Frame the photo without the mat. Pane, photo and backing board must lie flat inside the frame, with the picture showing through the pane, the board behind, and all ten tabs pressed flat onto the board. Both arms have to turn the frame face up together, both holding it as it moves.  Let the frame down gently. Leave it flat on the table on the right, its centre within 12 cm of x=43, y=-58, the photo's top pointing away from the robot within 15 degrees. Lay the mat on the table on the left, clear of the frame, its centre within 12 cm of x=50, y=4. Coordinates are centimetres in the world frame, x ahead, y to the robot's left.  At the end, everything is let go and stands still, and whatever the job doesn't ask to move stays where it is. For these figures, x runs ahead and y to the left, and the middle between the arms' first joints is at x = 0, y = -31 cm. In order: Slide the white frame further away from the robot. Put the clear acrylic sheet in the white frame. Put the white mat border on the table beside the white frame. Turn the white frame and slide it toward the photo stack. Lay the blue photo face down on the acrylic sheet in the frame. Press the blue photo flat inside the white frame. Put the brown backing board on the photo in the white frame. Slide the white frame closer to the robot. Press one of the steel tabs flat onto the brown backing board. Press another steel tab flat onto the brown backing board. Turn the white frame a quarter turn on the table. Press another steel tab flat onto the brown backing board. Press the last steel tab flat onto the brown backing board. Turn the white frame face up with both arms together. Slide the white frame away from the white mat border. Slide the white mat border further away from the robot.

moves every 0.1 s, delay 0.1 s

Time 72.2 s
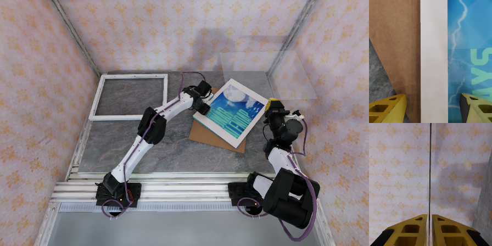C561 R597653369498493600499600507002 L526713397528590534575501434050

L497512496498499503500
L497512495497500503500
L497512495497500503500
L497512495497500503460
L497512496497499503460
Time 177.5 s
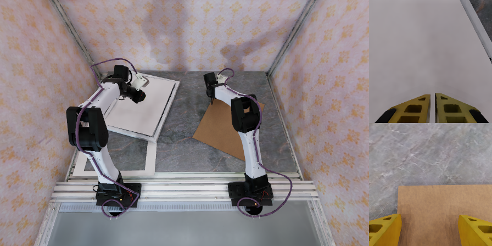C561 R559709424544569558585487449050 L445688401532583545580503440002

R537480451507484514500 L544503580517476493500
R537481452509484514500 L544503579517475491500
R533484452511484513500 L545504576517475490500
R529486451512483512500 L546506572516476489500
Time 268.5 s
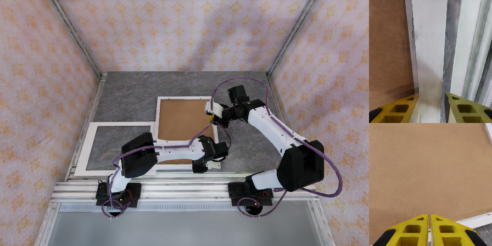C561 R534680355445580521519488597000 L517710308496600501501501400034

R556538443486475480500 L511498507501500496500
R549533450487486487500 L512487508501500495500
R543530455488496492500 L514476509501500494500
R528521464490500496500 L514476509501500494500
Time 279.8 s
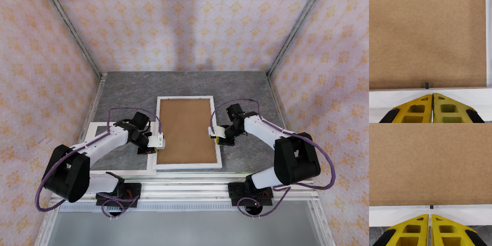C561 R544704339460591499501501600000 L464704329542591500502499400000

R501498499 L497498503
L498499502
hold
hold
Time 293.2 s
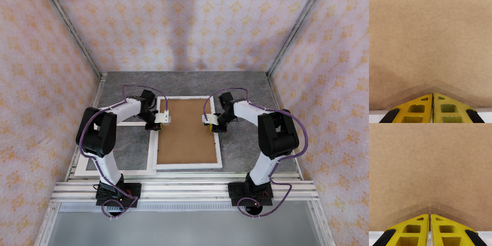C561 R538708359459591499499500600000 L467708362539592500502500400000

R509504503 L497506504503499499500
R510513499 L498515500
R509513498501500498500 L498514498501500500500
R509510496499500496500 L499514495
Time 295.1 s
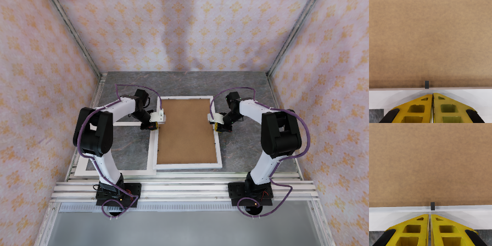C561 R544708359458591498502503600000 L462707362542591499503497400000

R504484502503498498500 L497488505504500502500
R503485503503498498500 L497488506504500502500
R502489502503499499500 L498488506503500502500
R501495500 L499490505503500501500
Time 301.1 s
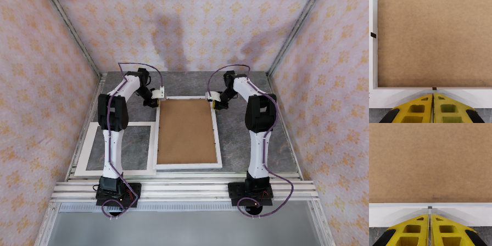C561 R544708394459591500500500600000 L461708399543590501503500400000

R500503499 L499507499
R500503499 L499506498
R500503499 L499507498
R500503499 L499507498
R500503499 L499507498
R500503499 L499507498
R500503499 L499507498
R499501498498501499500 L500504498499500503500
R498499498 L502500497499499503500
R493499499 L507500498499499503500
R487499501499502499500 L512500500500499503500
R482498501 L517500500500499503500
R479498500 L522499500
R475498500 L527499500
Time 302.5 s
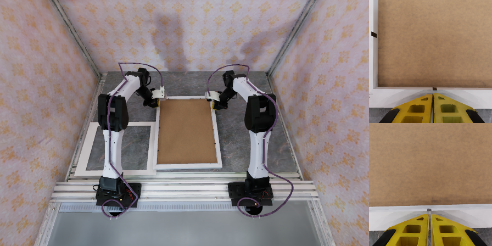C561 R543708394460592501503501600000 L461708399541591502505500400000

R471497500501498500500 L531499500
R473497499501497501500 L529498500501503500500
R477497499501496502500 L525498500501503498500
R494497499500497502500 L508498500
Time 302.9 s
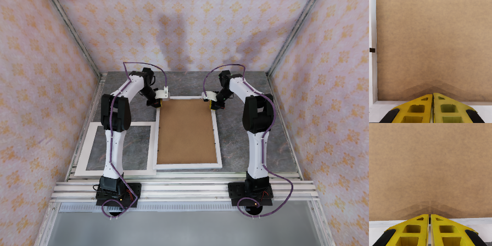C561 R539708394461592501502499600000 L466708399539592502503501400000

R510497500 L491498500
R513497504501500502500 L489497504502500498500
R510496506 L492497506503499498500
R510507502 L490507504503498501500
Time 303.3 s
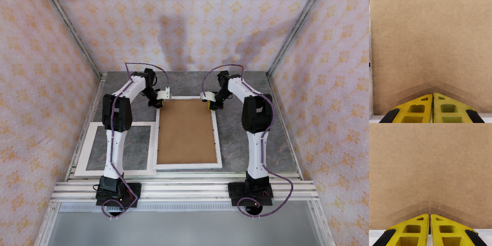C561 R538708394459591500500500600000 L468708398542591501501500400000

R510517499 L488518501502498502500
R509517497 L487516498501498503500
R511513495499500496500 L487513495499498505500
R512511495498500493500 L488513495498498507500
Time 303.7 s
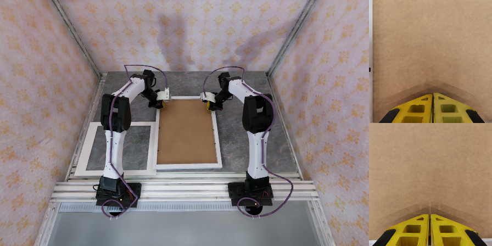C561 R536710394453588502500498600000 L469710399547588503501502400000

R511511495497500493500 L489513495497498507500
R510511495497500493500 L491513495497498507500
R509511495498500493500 L492513496497498507500
R509511492496500493500 L491513492496498508500
R511512489494500492500 L491513488494499508500
R514495491494500492500 L489497490494499508500
R516479493495499492500 L486480493494499508500
R525478497496500493500 L477479497496499508500
R530481501499500495500 L471481502499498506500
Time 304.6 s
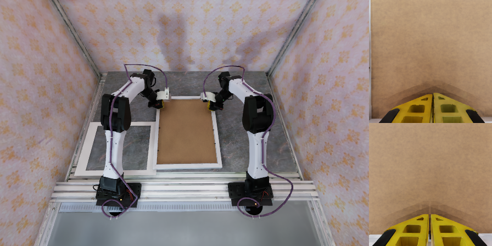C561 R537708394456590500500499600000 L468708398545589501501501400000

R526488500499500496500 L474489500500498505500
R520490499500500497500 L481491499500499504500
R510490498500498497500 L491490498500500503500
R506489498500498498500 L495490496
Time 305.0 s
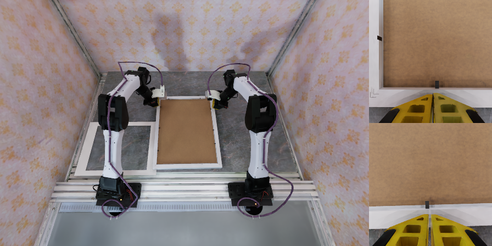C561 R543707395458591501502500600000 L461707400543590502503501400000

R505489498 L496490496
R504489498 L497490496
R503490499 L498490498
R502492499 L498490500
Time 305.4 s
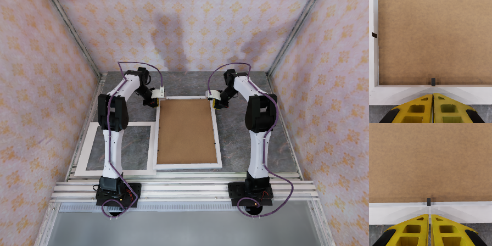C561 R544705394458591500501500600000 L461707398541591500503499400000

R501494499 L499489502
R501496500 L500490503
R500496501 L501491503
R500496502 L501492503
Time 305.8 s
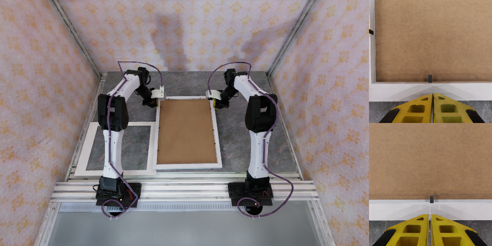C561 R544705394459591499500501600000 L460706398540592500503498400000

R499497502 L500492503
R500497501 L500493502
R500497501 L501495501
R500498501 L501498501
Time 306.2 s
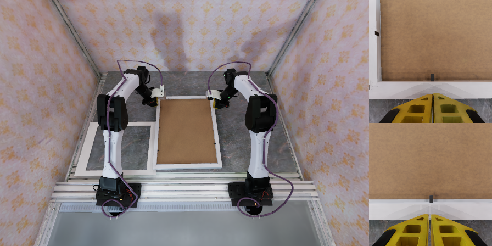C561 R544705394459591499500501600000 L460704399540591502503500400000

R499498501
R499498501 L500502500
R500498501 L500502500
R500498501 L500503500
R500498501 L500502500
R499498501 L501502500
R499498501 L500502500
R499498501 L500502500
L500502500
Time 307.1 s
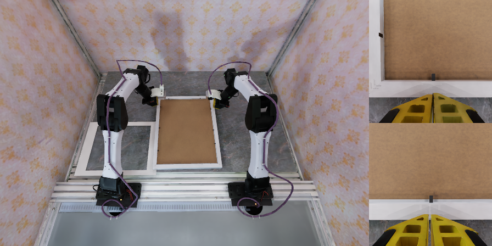C561 R544704394459591499500501600000 L460704399541591502503501400000

L501502500
L501502500
L500502500
hold
R500501500500501500500 L488491489500503501500
R501501499499502499500 L477480478500507501500
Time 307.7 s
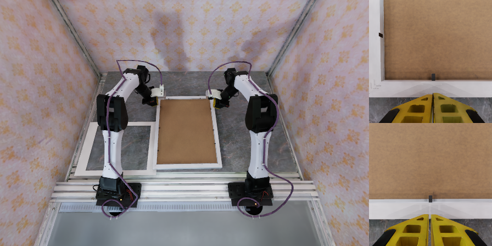C561 R544704394459591500500500600000 L460704399541591502503501400000

R493494491496506498514 L460476462500509501500
R486488482492511497507 L444474451500509502500
R472486469486524493510 L437479444500508501500
R458489457480535490500 L437485442499507501500
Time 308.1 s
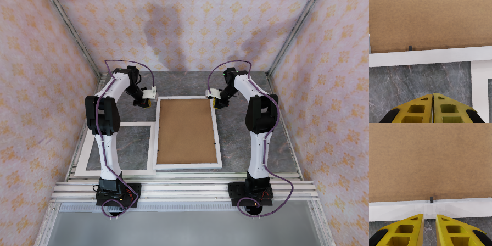C561 R543701393460592501506502600008 L448697390540592501497502400000

R449496447477542487513 L440491440498505500500
R448502444477545485509 L442492440497504500500
R451506444479547483513 L448493446496498500500
R454506446482548482509 L453493452496493500500
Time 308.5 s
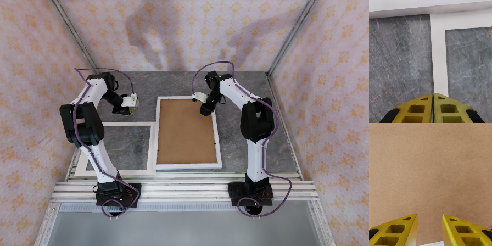C561 R524698377469595494537517591022 L428691375540591502497503400000

R455505446485549481514 L473498465496495500500
R456504446488549481509 L489501475496499499500
R457504445491549481514 L500504483496501499500
R458503445493550481509 L504505485495502499500
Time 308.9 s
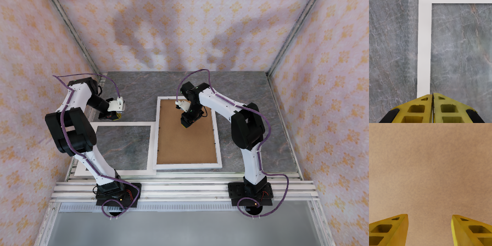C561 R504698359480598491571520568039 L417689368540592506504505400000

R459501448497550481509 L504505486495501499500
R457501451500551482505 L504504486495501499500
R458508452502550483500 L503503488496501499500
R460517451502550482500 L502501492
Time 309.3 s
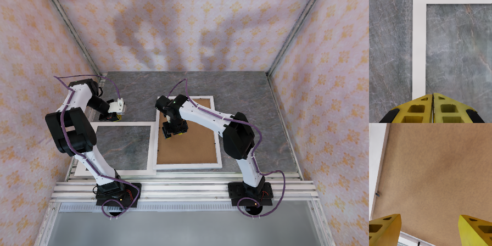C561 R485693341487599495593514534051 L417690366541591503503502400000

R463523454502543483500 L501500496
R463522457504535486500
R470526465503519489500
R475531472503505491500
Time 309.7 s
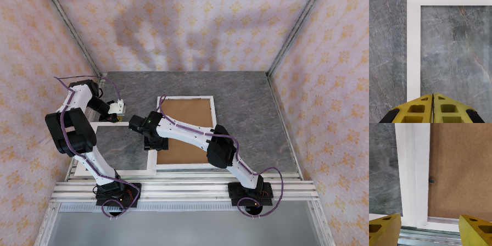C561 R466694324492600500600508502051 L418690364541591502503501400000

R491530486502501490500
R502527496502501490500
R510522503501502490500
R511519504502502491500
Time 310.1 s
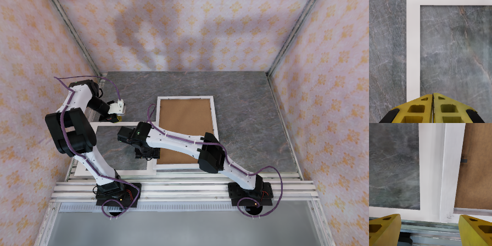C561 R459697318493600500600507502051 L418690364541591502503500400000

R510519504502502491500
R510519504502502492500
R509517504501502493500
R507513502500501495500
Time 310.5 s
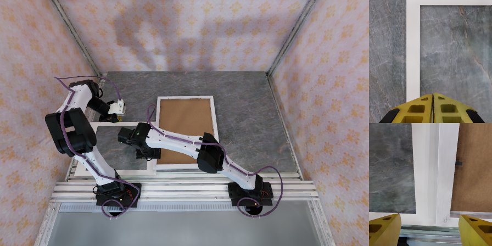C561 R460700318497600502600503501051 L418690364541591502503500400000

R505507500500500496500
R503504499
R502501500
hold
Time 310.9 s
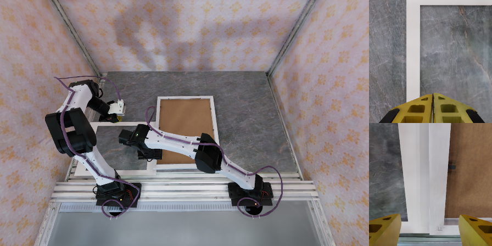C561 R462702318501600502600499501051 L418690364541591502503500400000

R498497500
R498497500
R498497500
hold
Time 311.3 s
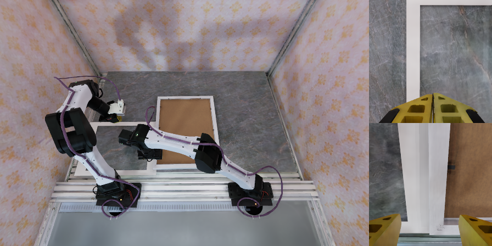C561 R462702318501600502600499501051 L418690364541591501503500400000

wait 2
R497509502500500502500
R494519504501500503500
R496522503
R496518502501500503500
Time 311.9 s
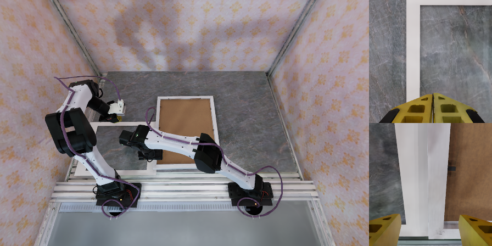C561 R462705318502600502600498501051 L418690364541591501503500400000

R495511502501500503500
R494506503501500504500
R495504502501500503500
R497504502
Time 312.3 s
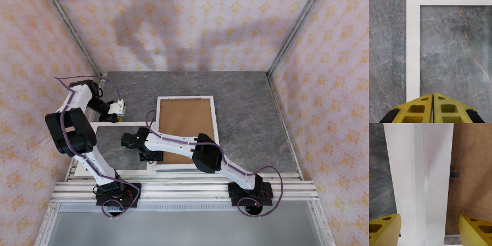C561 R463709318503600501600497501051 L418690364541591501503500400000

R496502502
R496502502
R497502502
R497502502
R497501502
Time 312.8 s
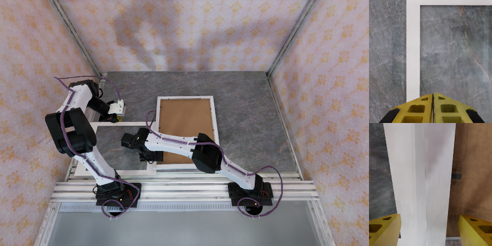C561 R462710318502600502600498501051 L418690364541591501503500400000

R498500501
R498500502
R498500501
R498500501
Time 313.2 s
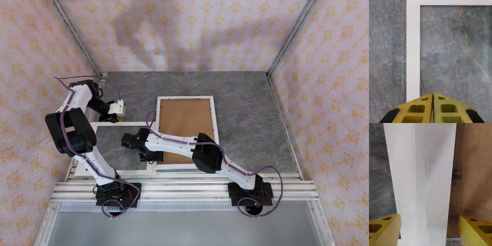C561 R462710318502600502600498501051 L418690364541591501503500400000

hold
R500500501500500501460
R500500501500500501460
R498500501500499501467
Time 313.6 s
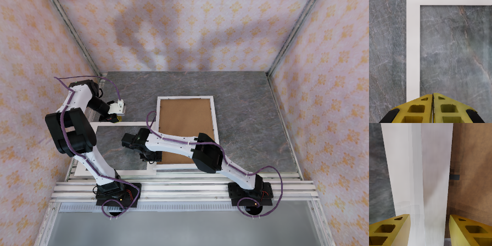C561 R463710318502600502600498501025 L418690364541591501503500400000

R495500500500500502483
R495500500500500502484
R496500500500500502484
R496500500
R496500500
R496500500
R496500500
R496500500
R496500500
R496501500
R496500500
R496500500
R499490499499500500490
R501479499
R497479500499499501490
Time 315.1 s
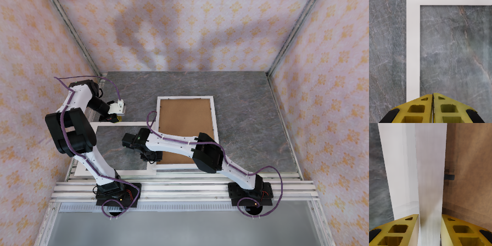C561 R463710318502600502600498501017 L418690364541591501503500400000

R496481500500498502490
R504484494500494500490
R512487489500489499490
R519487485500483499490
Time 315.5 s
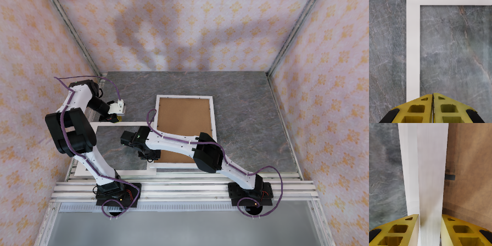C561 R461708319498600503600502500017 L418690364541591501503500400000

R524479483501479501490
R530478479501474500490
R534478475501470500490
R538478475501467500490
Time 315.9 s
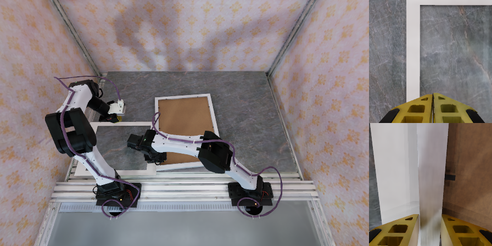C561 R468710316498600502599501512017 L418690364541591501503500400000

R541478475501465500490
R542478479502465500490
R543478482502464500490
R543478486502464500490
